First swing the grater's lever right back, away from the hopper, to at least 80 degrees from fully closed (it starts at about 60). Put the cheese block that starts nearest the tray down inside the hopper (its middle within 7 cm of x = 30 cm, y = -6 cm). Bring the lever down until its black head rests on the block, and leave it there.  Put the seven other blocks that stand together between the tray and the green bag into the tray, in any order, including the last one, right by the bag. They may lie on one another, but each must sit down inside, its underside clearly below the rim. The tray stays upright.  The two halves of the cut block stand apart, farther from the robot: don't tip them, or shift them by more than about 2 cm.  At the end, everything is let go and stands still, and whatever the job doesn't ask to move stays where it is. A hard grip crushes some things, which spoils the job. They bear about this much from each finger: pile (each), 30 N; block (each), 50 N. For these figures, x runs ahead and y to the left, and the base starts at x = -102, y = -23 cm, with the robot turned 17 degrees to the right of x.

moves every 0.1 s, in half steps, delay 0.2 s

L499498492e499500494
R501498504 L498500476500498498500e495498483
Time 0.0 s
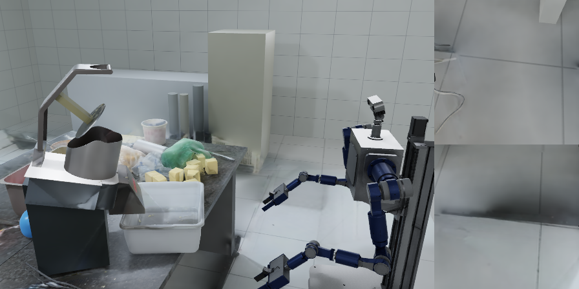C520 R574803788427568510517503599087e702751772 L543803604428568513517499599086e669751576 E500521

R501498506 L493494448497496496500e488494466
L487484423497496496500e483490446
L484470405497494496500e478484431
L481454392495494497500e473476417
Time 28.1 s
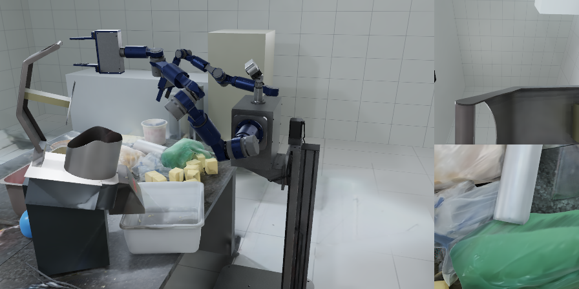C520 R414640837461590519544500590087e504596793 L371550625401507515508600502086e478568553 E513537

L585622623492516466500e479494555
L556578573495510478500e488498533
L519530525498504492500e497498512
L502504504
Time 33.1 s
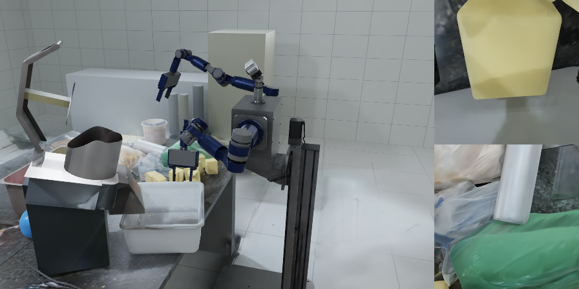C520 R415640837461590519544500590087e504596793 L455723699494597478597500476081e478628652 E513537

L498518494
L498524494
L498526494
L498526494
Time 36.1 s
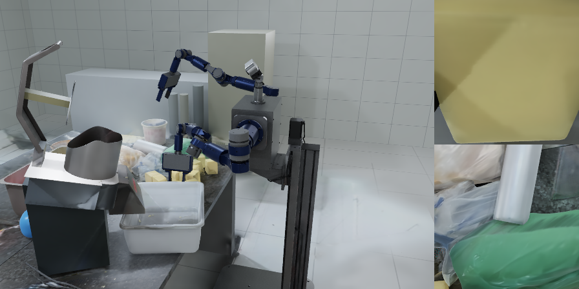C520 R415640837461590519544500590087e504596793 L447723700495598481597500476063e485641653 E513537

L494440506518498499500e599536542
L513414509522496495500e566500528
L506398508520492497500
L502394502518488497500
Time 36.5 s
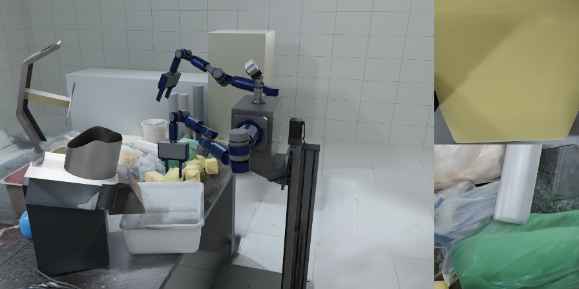C520 R415640837461590519544500590087e504596793 L444705701499600494597499477063e492640657 E513537

L497396486516488497500
L492398472512490499500
L490424475510482501500
L489448479508472502500
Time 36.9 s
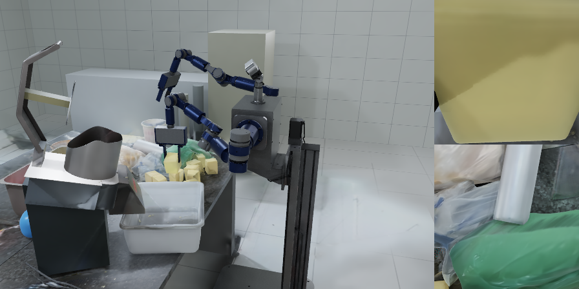C520 R415640837461590519544500590087e504596793 L443681697500600506599500488063e496635659 E513537

L486450473508468502500
L484442467508466504500
L480434461508466506500
L477428457508466506500e480486493
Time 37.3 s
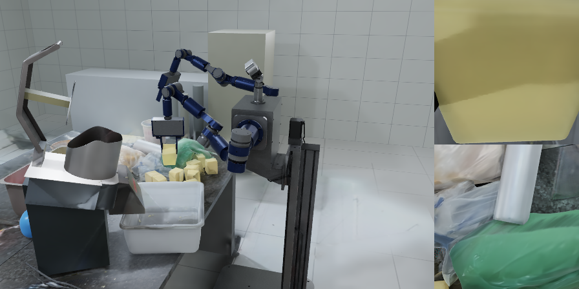C520 R415640837461590519544500590087e504596793 L441671692498599511599501510063e495631659 E513537

L477426455508466504500e471482492
L477426455508466504500
L477430457508466504500
L480436459508466504500
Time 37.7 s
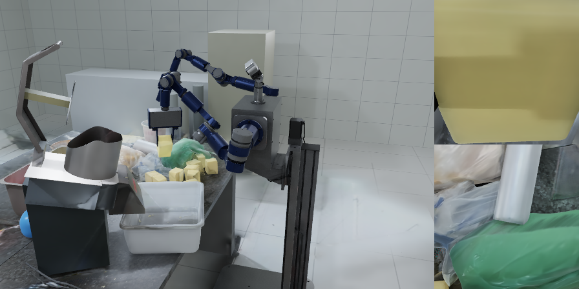C520 R415640837461590519544500590087e504596793 L435654681490598516592503539063e491627658 E513537

L482440461506466504500
L482442459506466504500
L481442457508466504500
L481442457508466506500
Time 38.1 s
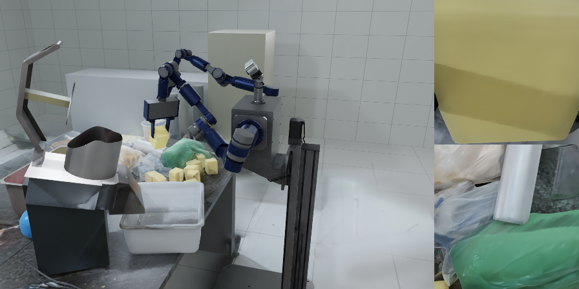C520 R415640837461590519544500590087e504596793 L432643673485597517580502559063e488621656 E513537

L481442453508466506500
L481442451508466504500
L479434441504468504500
L478426429502472506500
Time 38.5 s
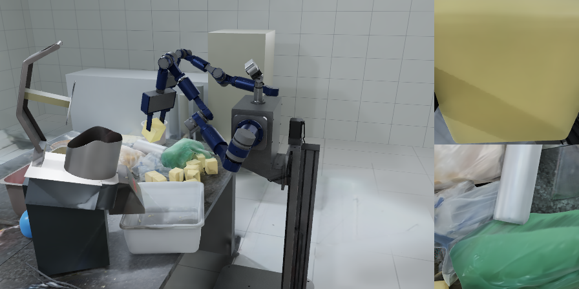C520 R415640837461590519544500590087e504596793 L428631663477596518562500579063e484614653 E513537

L477426423502470506500
L477430421502470506500
L479432419502470506500
L479434417502470506500
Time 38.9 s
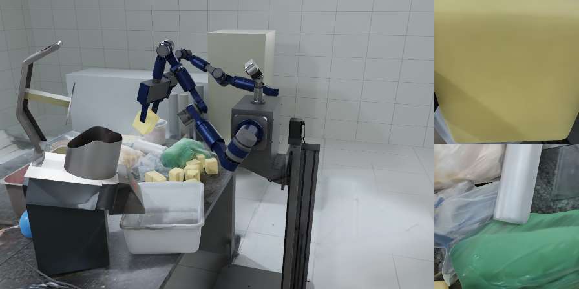C520 R415640837461590519544500590087e504596793 L423615647470594513542501591062e478604647 E513537

L487462453500484504500
L497490490
hold
hold
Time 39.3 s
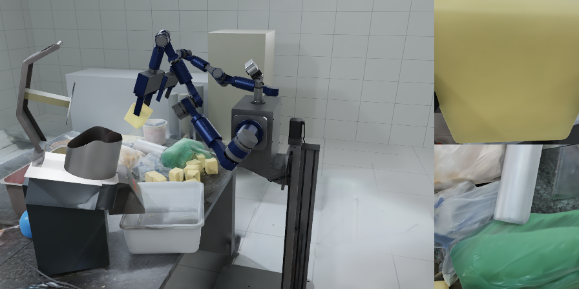C520 R414640837461590519544500590087e504596793 L420607636466594509529502596062e474597641 E513537

hold
L498498498e498496498
L492496492500496498500e496492492
L485494485498492496500e489486485
L479492477498490496500e485482479
L474492471498488494500e482478471
L470490466496486492500e480474465
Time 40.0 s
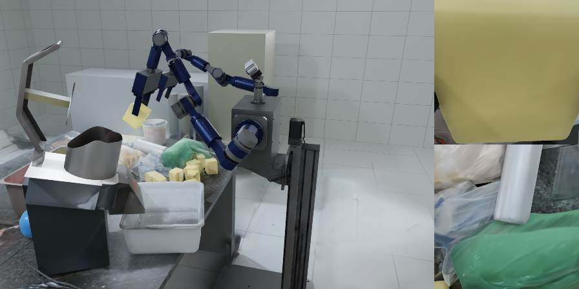C520 R414640837461590519544500590087e504596793 L418606634467594506525502597062e473595638 E513537

L466488462496484492500e477470457
L466488458496482494500e477468451
L463488454496482494500e479468447
L463488452496482494500e478464439
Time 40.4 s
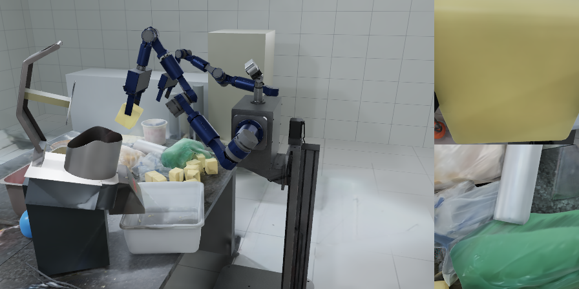C520 R414640837461590519544500590087e504596793 L409604625473596498511505599062e468588628 E513537

L465488452496484496500e480466435
L465488452496484498500e482466431
L467488454496484498500e486468425
L471490456498488500500e488470423
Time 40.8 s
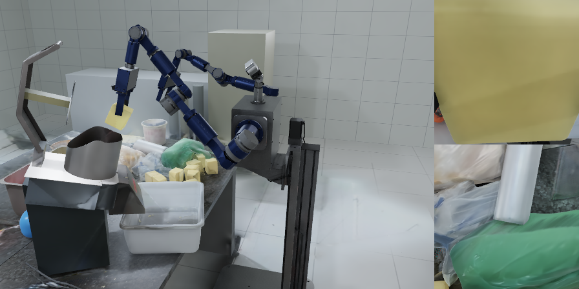C520 R414640837461590519544500590087e504596793 L402602615476597491498509600062e464582615 E513537

L475490455500488504500e492478430
L478490461500488506500e494480426
L480490465500492508500e497478418
Re500504504 L486488469502492508500e502480424
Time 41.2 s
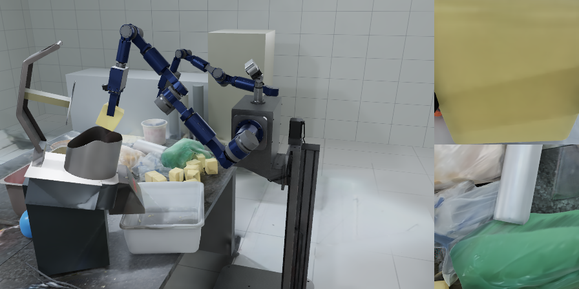C520 R415640838461590519544500590087e504596793 L397600607475596488489510599062e462577601 E513537

Re500506506 L490488473503494510500e506484438
L493490476503494510500e504492434
L495490478503496510500e505494442
L497488484505496512500e505496444
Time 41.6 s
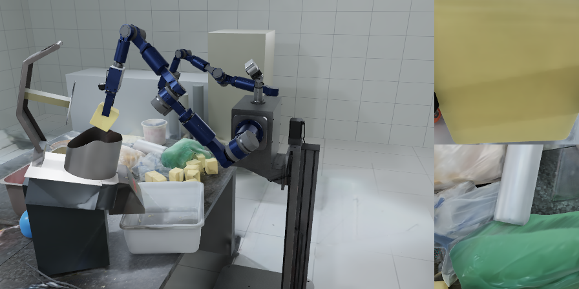C520 R414640837461590519543500590087e504596792 L394598601468594488483507598062e462574583 E513537

L499490486505496512500e505500448
L501492488505498510500e506500458
L502492492504498508500e504500468
L502494494502498506500e505500480
